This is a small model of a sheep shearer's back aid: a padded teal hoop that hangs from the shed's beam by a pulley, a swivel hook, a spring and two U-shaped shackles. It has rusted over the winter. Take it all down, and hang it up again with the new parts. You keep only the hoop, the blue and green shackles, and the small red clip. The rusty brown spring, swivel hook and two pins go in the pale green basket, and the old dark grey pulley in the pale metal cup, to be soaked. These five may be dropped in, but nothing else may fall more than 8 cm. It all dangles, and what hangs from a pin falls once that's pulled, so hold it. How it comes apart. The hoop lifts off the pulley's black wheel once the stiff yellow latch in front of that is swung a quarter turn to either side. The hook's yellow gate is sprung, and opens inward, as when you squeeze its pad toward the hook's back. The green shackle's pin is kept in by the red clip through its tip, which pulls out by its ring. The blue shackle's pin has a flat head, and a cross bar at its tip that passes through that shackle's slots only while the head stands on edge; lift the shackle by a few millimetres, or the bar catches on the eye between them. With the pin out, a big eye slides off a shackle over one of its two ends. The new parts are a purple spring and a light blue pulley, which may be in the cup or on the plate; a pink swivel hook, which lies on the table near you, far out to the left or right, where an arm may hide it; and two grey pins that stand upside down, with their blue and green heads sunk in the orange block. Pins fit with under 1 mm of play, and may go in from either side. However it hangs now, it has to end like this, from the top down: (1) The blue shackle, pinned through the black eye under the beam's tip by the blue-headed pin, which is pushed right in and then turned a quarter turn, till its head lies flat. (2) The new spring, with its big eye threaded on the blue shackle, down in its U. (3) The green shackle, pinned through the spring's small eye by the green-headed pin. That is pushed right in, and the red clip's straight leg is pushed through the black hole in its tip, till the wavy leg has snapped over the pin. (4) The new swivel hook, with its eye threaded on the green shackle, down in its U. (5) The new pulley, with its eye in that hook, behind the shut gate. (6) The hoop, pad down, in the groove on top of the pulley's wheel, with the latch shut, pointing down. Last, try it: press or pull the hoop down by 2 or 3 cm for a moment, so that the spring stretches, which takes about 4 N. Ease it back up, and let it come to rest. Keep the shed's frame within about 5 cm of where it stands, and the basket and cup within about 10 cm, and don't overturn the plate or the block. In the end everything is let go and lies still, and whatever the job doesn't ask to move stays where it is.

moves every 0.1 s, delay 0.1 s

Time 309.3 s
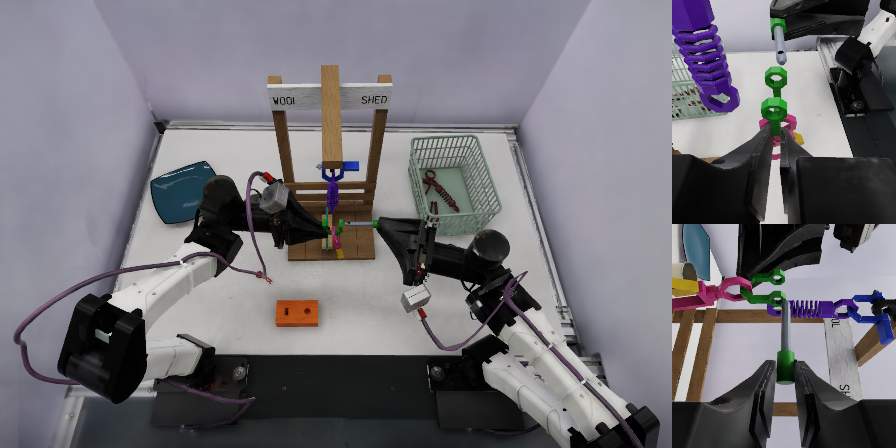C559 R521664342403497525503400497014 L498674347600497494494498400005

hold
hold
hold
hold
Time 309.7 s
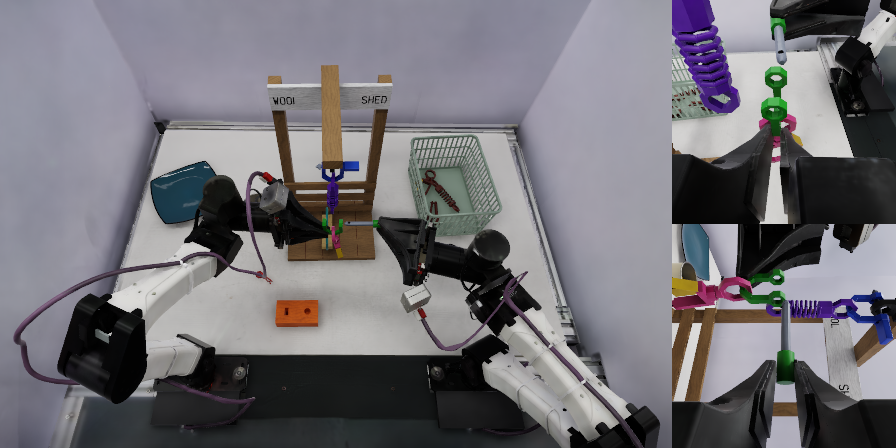C559 R521664342403497526503400497014 L498674347600496494494498400005

hold
hold
hold
hold
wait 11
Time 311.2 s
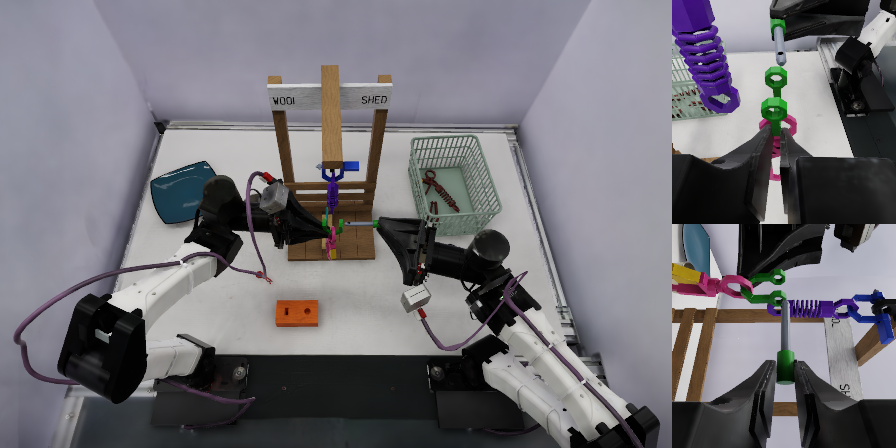C559 R521664342403497526502400498014 L498674347600496494494498400005

hold
hold
hold
hold
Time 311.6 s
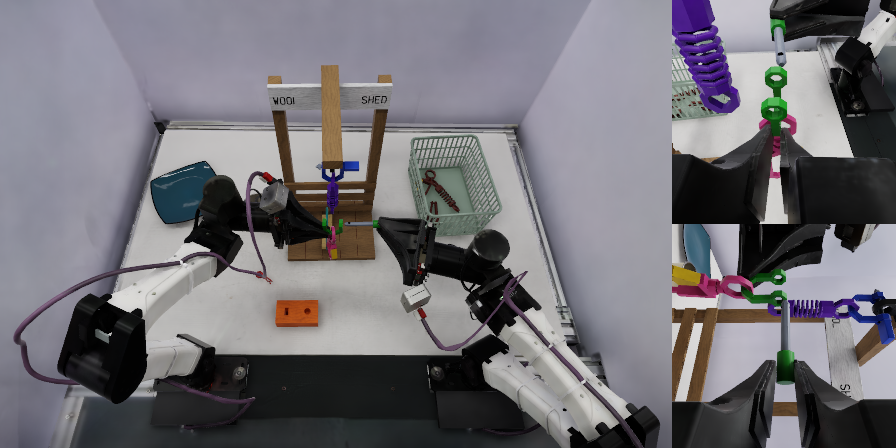C559 R521664342403497526502400498014 L498674347600496494494498400005

R500502500500502499490
R501504501499505498490
R501505502499507497490
R500506502499507496490
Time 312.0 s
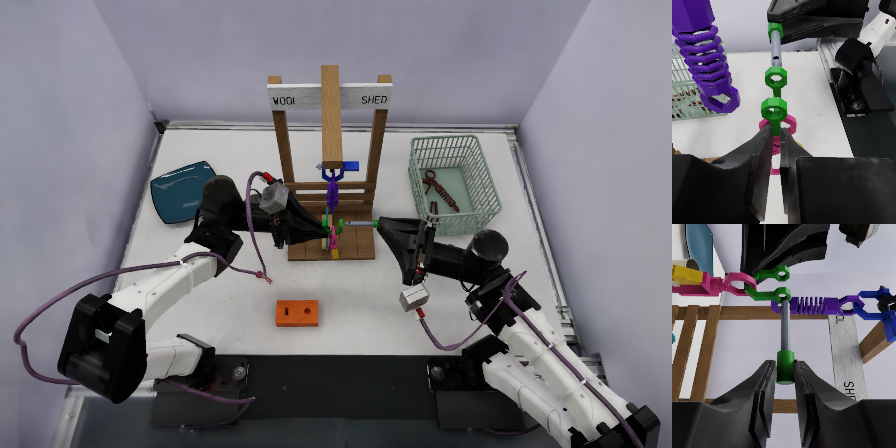C559 R521666343404499529501400500014 L498674347600496494494498400005

R500501501500506497490
R500498500502504498490
R500497500503502499490
R500497500503501499490
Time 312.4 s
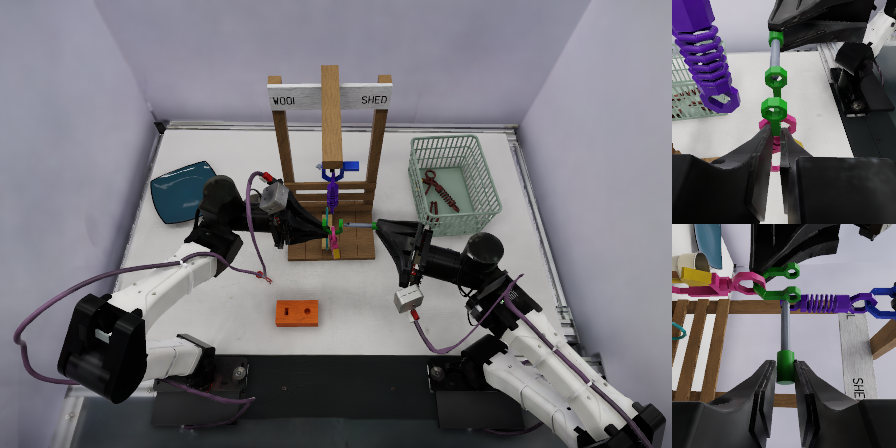C559 R521667343406502533499400503014 L498674347600496494494498400005

R500497500503500500490
R500497499
R499496499503499500490
R499496499503499500490
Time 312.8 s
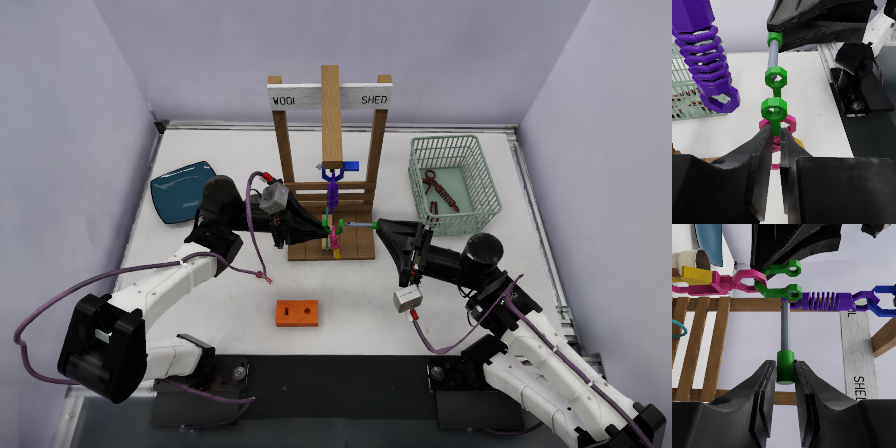C559 R521667343406502533498400503014 L498674347600496494494498400005

R499496499503499500490
R500496499
R500497499
R500497499
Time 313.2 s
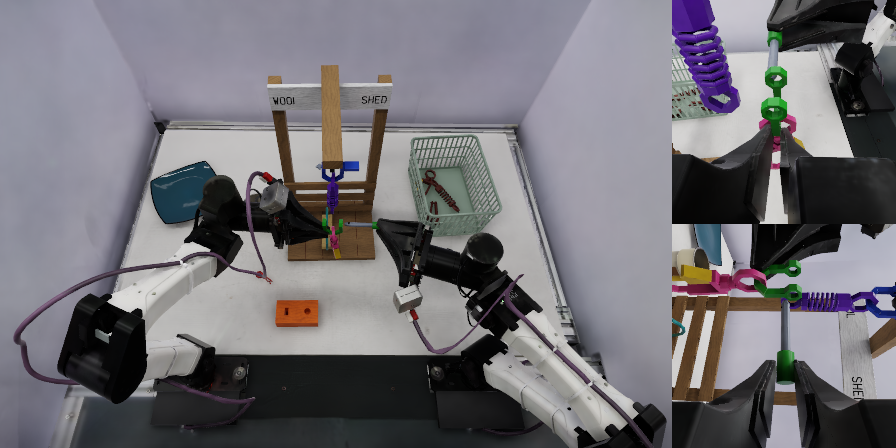C559 R521667343406502533498400501014 L498674347600496494494498400005

R500497499
R499497499
R500497499
hold
hold
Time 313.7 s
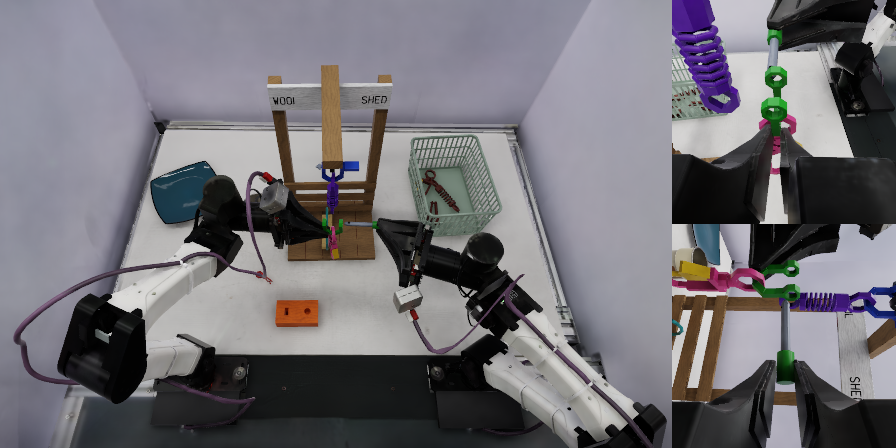C559 R521666343406502533498400501014 L498674347600496494494498400005

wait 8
R499500499
R499499499501500500490
R499498498
R499497497502499500490
R500498498
R500498499
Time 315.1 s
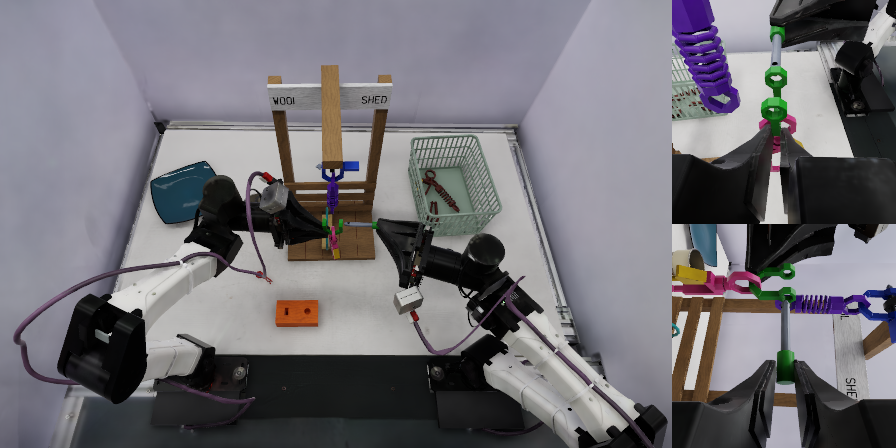C559 R521665342406501533499400499014 L498674347600496494494498400005

hold
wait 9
R499501500500501500490
hold
R498501501
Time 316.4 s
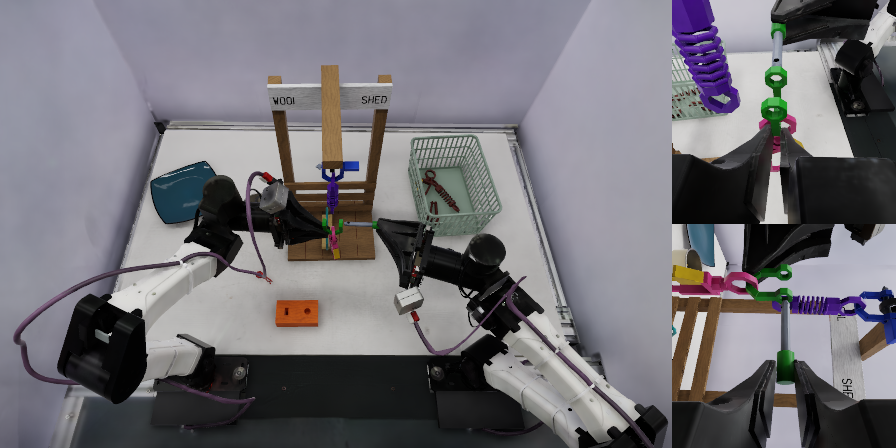C559 R520665341405501532499400498014 L498674347600496494494498400005

R498501502
R498501503
R497500503
R496499502
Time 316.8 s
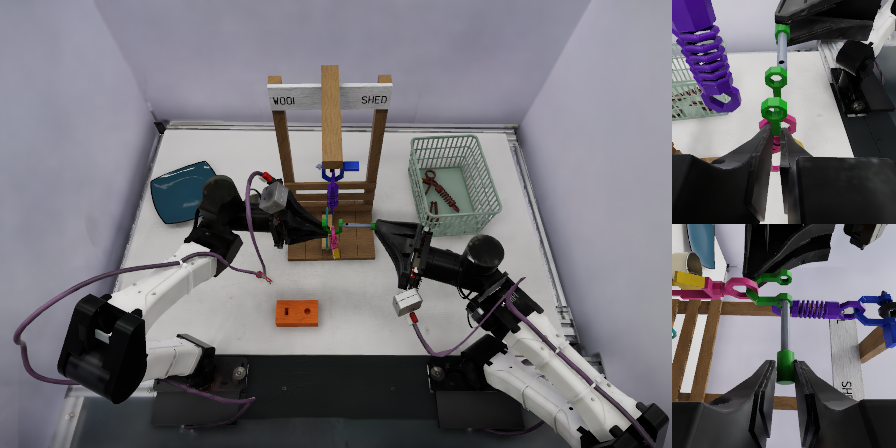C559 R520665341405501532499400498014 L498674348600496494494498400005

R495498501
R494498501
R494498502
R495499501
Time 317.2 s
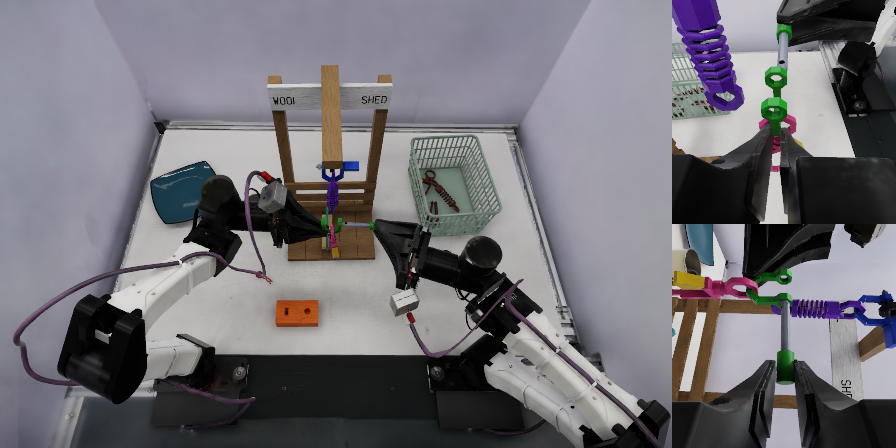C559 R519665342406500534499400497014 L498674348600496495495498400005

R495499501
R496498500 L501500498
R496499499 L501500499
R496499499 L501500498
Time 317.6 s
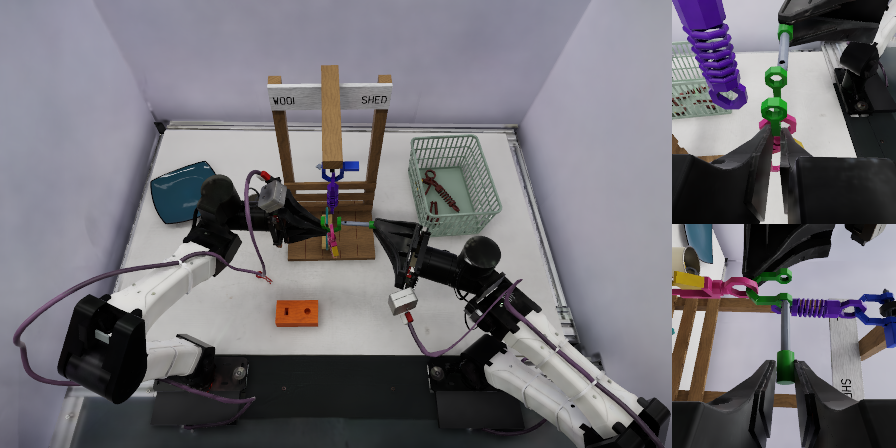C559 R519665342406500535499400497014 L497674349600496496496498400005

R496499499 L501500499
R496499499 L501500498
R496499499 L501500498
R496499498 L501501498
R497499498 L502501497
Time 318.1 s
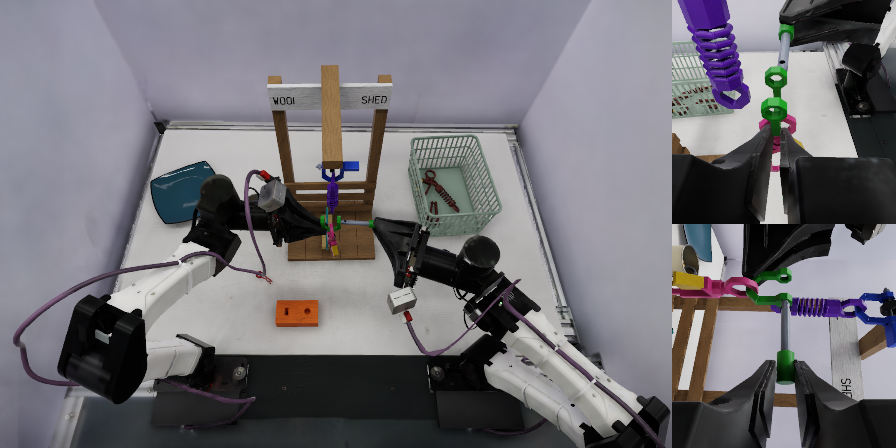C559 R519665342407500535499400497014 L497674349600496497497498400005

R497499497501497501490 L502501497
R497499497501497501490 L502501497
R497499497501497501490 L502501496
R497499497501497501490 L502501497
R499499497500497501490 L502501496
R501499497500497501490 L502501497
R503499497500497501490 L502501497
R505499496500497501490 L502501496
R506499495500496501490 L502501497
R508500495500497500490 L501501497
